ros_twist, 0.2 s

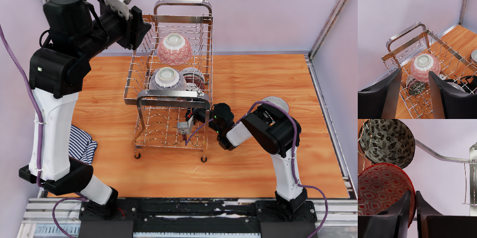R 407 31 144, 60 80 1, -10 6 99, 6. L 325 139 554, 81 -57 -12, -59 -78 -21, 42. Camera -189 30 962, 51 3 -86, 1 -100 -3

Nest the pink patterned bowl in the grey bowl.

right_twist: {linear: {x: -0.004, y: -0.001, z: 0.006}, angular: {x: 0.02, y: -0.02, z: 0.02}}
right_gripper: {position: 0.000}
left_twist: {linear: {x: 0.000, y: 0.000, z: 0.000}, angular: {x: 0.00, y: 0.00, z: 0.00}}
left_gripper: {position: 0.042}
